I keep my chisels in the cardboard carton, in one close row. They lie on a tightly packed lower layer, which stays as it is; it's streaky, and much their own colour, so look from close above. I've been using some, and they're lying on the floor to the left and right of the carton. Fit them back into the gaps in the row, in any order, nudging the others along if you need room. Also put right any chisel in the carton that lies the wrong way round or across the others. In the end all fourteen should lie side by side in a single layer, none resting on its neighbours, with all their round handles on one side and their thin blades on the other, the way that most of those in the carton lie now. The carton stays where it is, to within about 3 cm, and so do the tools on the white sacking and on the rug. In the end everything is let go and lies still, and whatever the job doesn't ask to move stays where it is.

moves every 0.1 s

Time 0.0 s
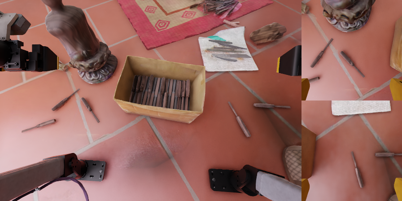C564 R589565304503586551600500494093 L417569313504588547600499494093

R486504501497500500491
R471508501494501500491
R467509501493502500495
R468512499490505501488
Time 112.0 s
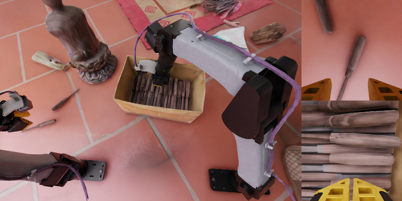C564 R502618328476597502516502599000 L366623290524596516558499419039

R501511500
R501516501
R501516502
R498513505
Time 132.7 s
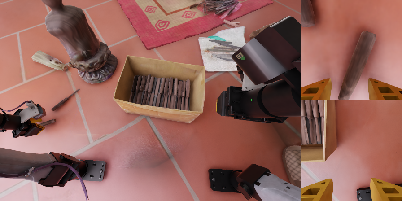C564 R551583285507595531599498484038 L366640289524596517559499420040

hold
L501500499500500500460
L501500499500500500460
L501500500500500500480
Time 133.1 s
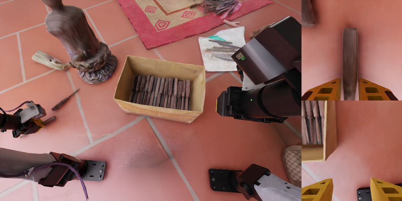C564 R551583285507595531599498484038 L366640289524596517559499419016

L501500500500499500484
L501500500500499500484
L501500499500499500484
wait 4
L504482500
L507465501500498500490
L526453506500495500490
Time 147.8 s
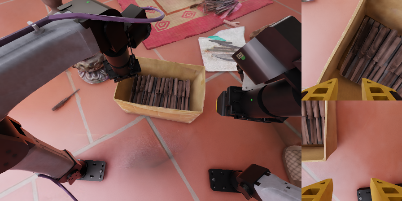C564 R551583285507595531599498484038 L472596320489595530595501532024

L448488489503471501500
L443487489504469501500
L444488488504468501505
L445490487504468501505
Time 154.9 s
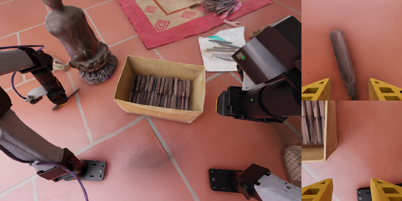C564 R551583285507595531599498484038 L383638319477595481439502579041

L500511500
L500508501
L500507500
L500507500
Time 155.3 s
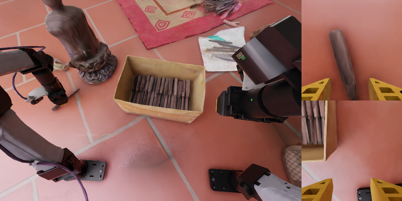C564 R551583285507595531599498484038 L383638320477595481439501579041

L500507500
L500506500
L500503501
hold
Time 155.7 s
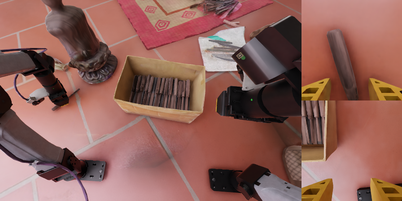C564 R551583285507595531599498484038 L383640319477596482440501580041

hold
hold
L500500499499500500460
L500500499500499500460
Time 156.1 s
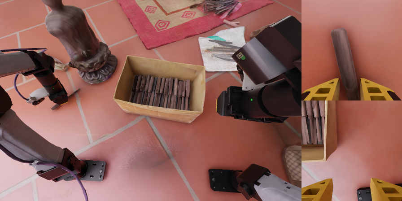C564 R551583285507595531599498484038 L383640320477596482440500580020

L500500499500500500480
L500500499500499500484
L500500499500499500484
L500500499500499500484
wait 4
L500481498500502500490
L500463498499504500490
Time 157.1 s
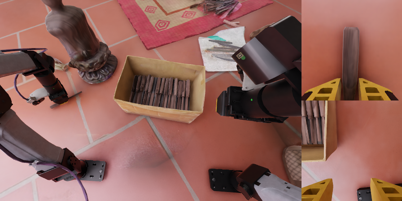C564 R551583285507595531599498484038 L383640319477596481440501580016

L500441494499511501490
L499421494501518501490
L498410491503524502490
L498430491501520502490
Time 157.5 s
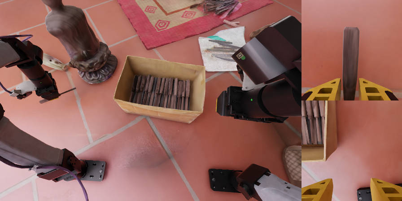C564 R551583285507595531599498484038 L383623318475596487451499587016

L498436487499522502490
L500438484497525502490
L500428484498528503490
L504421486501530504490
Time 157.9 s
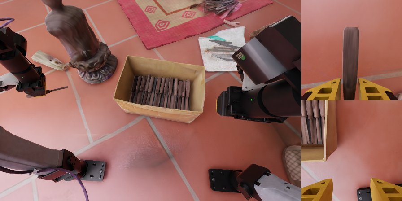C564 R551583285507595531599498484038 L384608316473596491471501596016

L508423486501531504490
L518435486500532504490
L526444488499532503490
L536454492499532503490
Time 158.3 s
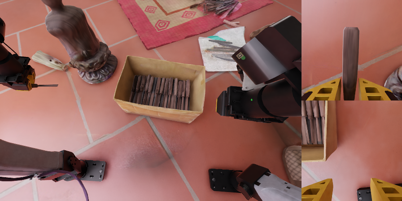C564 R551583285507595531599498484038 L388593313470595498499501600016

L541459496501531503490
L531467496502523503490
L532472498503521503490
L535475501504520503490
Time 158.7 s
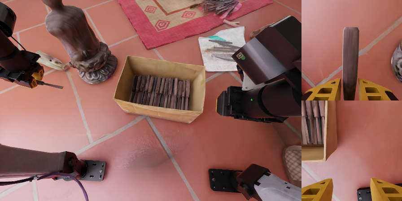C564 R551583285507595531599498484038 L399588313471596503523504597016

L536477502505519503490
L540478503506520503490
L539480502506519503490
L539482501505518502490
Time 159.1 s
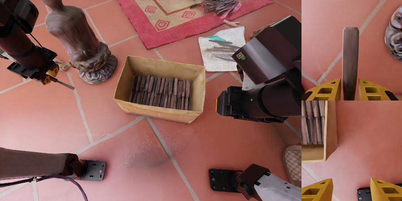C564 R551583285507595531599498484038 L411587315471595509540503592016

L541484501505519502490
L540484501505519502490
L539484502505518502490
L539484503506518502490
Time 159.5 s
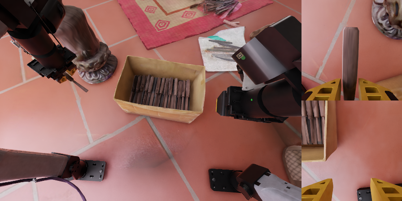C564 R551583285507595531599498484038 L425587316474595515557503582016

L540484505506518502490
L539484507506518502490
L540485510506519501490
L541487511505519501490
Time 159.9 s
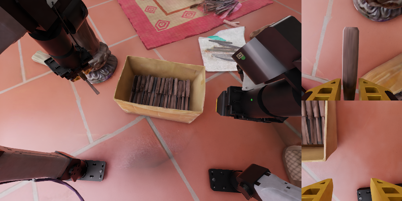C564 R551583285507595531599498484038 L438586316476595521571502570016

L540488511505518501490
L543488512505519501490
L544487512506519500490
L543487512506519500490
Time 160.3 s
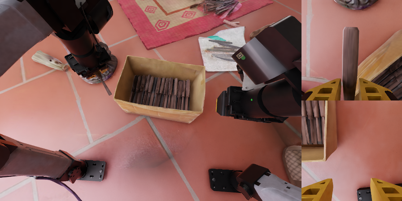C564 R551583285507595531599498484038 L453586318480595525584503554016

L544487512506520500490
L545487513506520499490
L545488513506520499490
L546488513506520499490
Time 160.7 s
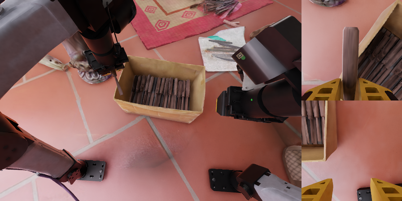C564 R551583285507595531599498484038 L466586320485595528593504537016

L548488513506521498490
L548487512506520498490
L548491511506521497490
L549495510505521497490
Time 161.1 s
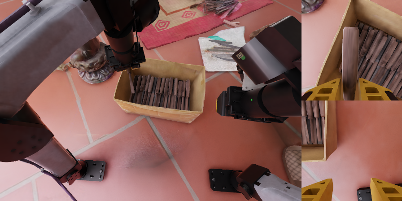C564 R551583285507595531599498484038 L477586323489594532598504522016

L547497509505520497490
L547505510505520496490
L546512509505520495490
L546517509505520494490
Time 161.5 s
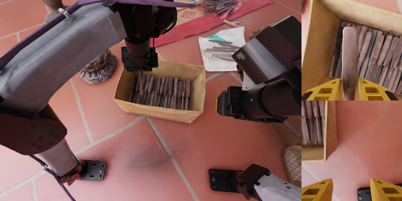C564 R551583285507595531599498484038 L488591324493594533600506503016

L537514508504515494490
L532521507503513494490
L528527507504511494490
L526532506504510494490
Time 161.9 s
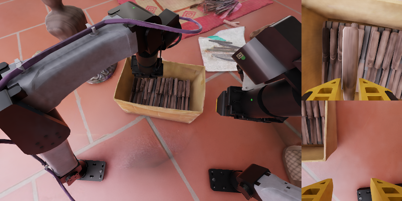C564 R551583285507595531599498484039 L492600325495595532600508494016

L526520506505509492490
L526510508507508490490
L524506508507507490490
L521506506506506491490
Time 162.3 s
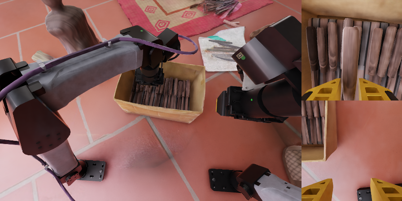C564 R551583285507595531599498484039 L493613325495595531599509489016

L520501506506506491490
L520497506506505490490
L520494505506505491490
L519492505506504491490
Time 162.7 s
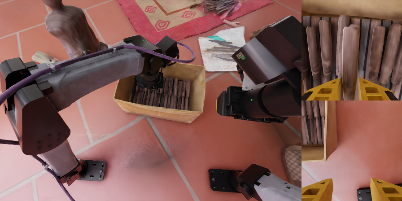C564 R551583285507595531599498484039 L494618325497595532599508487016

L518491505506504491490
L517492504506504492490
L517491504505505492490
L517488505505505492490
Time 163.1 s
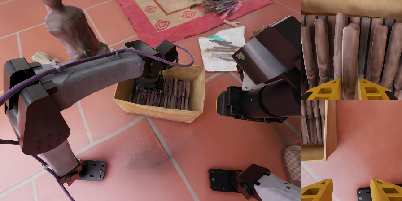C564 R551583285507595531599498484039 L494621325497595532599507487016

L518485505505504492490
L517484504505504492490
L516484503505503492490
L516484503505503493490
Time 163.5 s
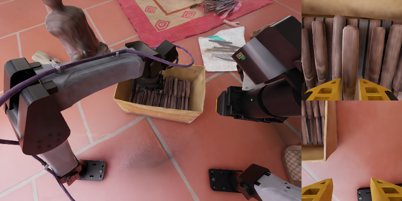C564 R551583285507595531599498484039 L495622325498594533599507486016

L515484503505503493490
L514484503504503493490
L511484502504503494490
L507486502503502496490
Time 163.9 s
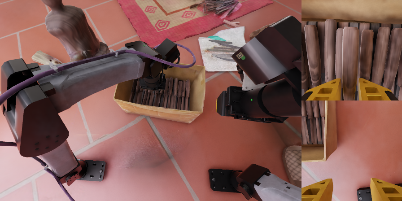C564 R551583285507595531599498484039 L498620326503594535599503484016

L504489502502501497490
L502495501
L501499502
L501499502
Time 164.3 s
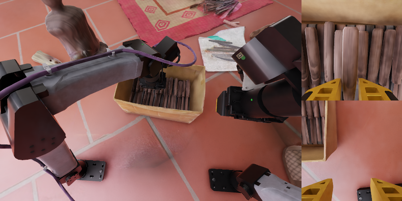C564 R551583285507595531599498484039 L498618326505593536599501483016

L501499502
L500499502
L500499502
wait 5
L500506500
L501510500
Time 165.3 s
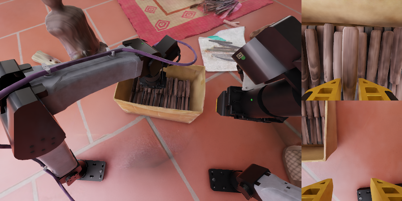C564 R551583285507595531599498484039 L499617326506593536599500483016

L501513501
L500516500
L498519499
L497522497498500503490
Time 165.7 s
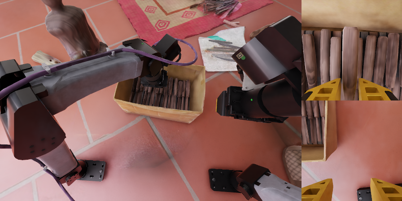C564 R551583285507595531599498484039 L500617327508592539599498483016

L495525496497500503490
L494526495497500504490
L494524495497500504490
L495521495497500504490
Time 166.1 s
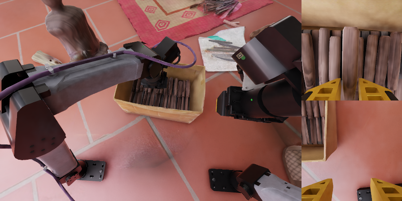C564 R551583285507595531599498484039 L500619327508592539599498483016

L495519496497500504490
L494519496497500504490
L494519496497500504490
L494520496497500504514
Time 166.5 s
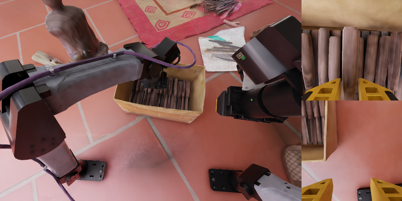C564 R551583285507595531599498484039 L500620327508592538598499483017

L495518496497500504500
L497514497498500503500
L497511498498500502491
L497508498499500502490
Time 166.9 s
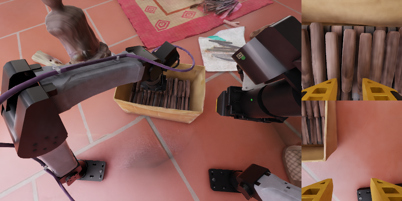C564 R551583285507595531599498484039 L499623327507593537599500483025

L498504499499500501494
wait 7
L500494500
L500488500
L495473497
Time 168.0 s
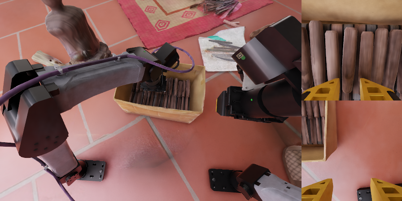C564 R551583285507595531599498484039 L499624326506593536598501483020

L491458495
L483441491
L475428487
L465419482501500498504
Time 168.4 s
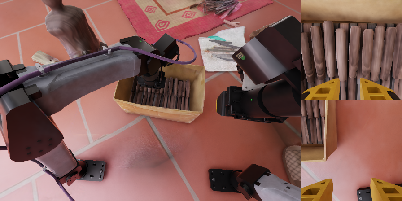C564 R551583285507595531599498484039 L496613325505593535598502482020

L470435485
L466441481
L459450475498500500505
L450449470497500500505
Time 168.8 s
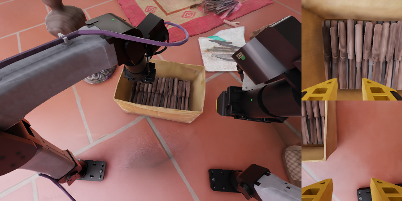C564 R551583285507595531599498484039 L487599321504593536598502482026

L447451469498500498507
L448460468499501498505
L452474467497502500500
L454484468496502501506
